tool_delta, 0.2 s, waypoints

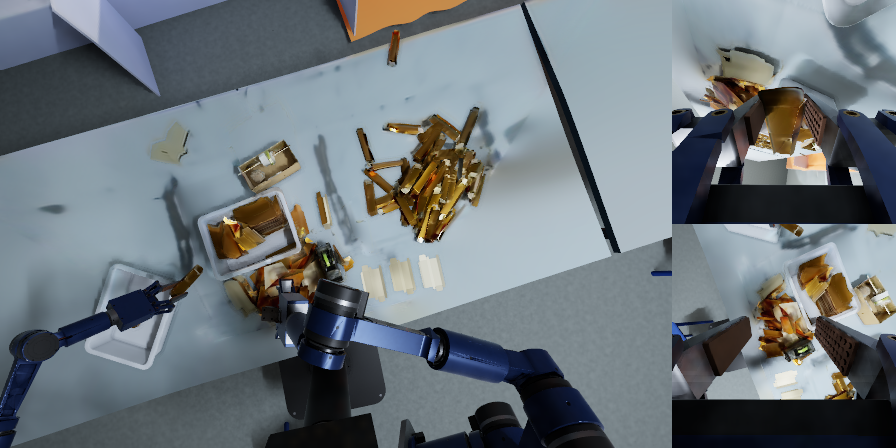R -130 716 -137, -34 94 2, 5 0 100, 64. L -491 952 -141, 49 83 26, -65 16 74, 37. Camera 1133, 0 100 7, 100 0 0

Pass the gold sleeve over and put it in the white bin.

R500500500500500500500 L587517483488504482463
